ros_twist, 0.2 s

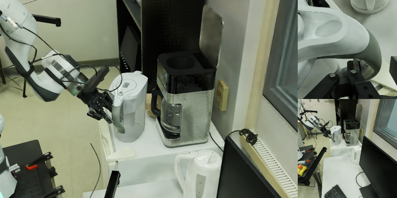R 471 54 175, 57 -41 -71, -70 -69 -16, 40. Camera 130 -1089 1005, 34 78 -53, 92 -40 0

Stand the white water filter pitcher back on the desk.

twist: {linear: {x: 0.008, y: -0.007, z: -0.009}, angular: {x: 0.00, y: 0.00, z: 0.00}}
gripper: {position: 0.040}
